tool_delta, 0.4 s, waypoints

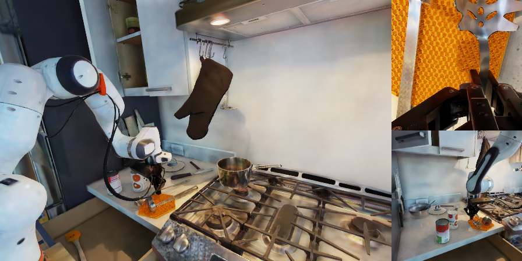R -235 531 871, 0 100 1, -72 0 70, 10. Camera 563, -2 25 97, 100 8 0

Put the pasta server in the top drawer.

R528499405500500500490
